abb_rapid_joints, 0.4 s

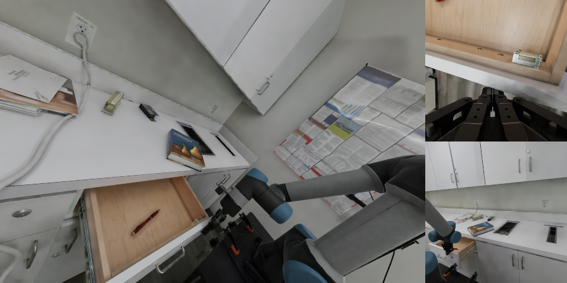R joints -176 -89 151 -149 -70 -5, 264 241 -56, -7 35 -93, 14 -92 -36, 1. Camera 238 690 356, 46 -84 -29, -59 -54 60
MoveAbsJ [-175.7,-88.7,150.8,-149.1,-69.5,-5.3], vmax, fine, tool0;
g_MoveTo 1.1;

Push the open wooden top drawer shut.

MoveAbsJ [-174.8,-65.3,150.7,-202.4,-73.4,-12.4], vmax, fine, tool0;
g_MoveTo 0.0;
